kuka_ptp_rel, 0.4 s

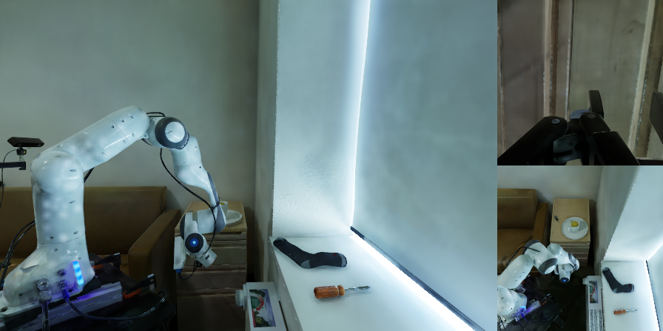R joints -11 56 1 -118 122 128 -86, 554 51 262, 59 59 -54, 39 38 84, 40. Camera -210 -839 844, 79 60 -13, 61 -79 -1

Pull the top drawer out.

PTP_REL {A1 2.91, A2 5.36, A3 1.05, A4 7.76, A5 3.26, A6 1.58, A7 0.88}
